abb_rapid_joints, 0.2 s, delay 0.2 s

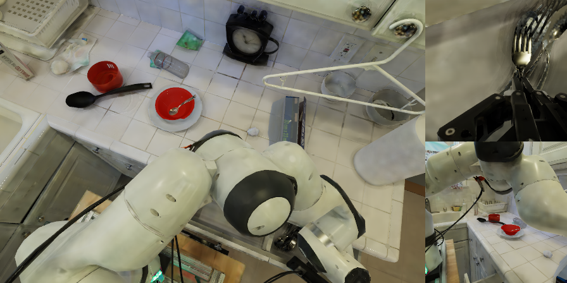R joints -23 67 -40 -104 88 129 -103, 298 -482 -143, 26 13 -96, 22 96 19, 5. Camera 166 -173 811, 35 15 -93, 40 -92 0
MoveAbsJ [-22.9,67.2,-39.8,-104.0,87.9,128.9,-103.0], vmax, fine, tool0;
g_MoveTo 5.3;

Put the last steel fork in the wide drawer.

MoveAbsJ [-21.6,68.7,-40.9,-104.5,89.2,128.9,-103.1], vmax, fine, tool0;
g_MoveTo 0.0;
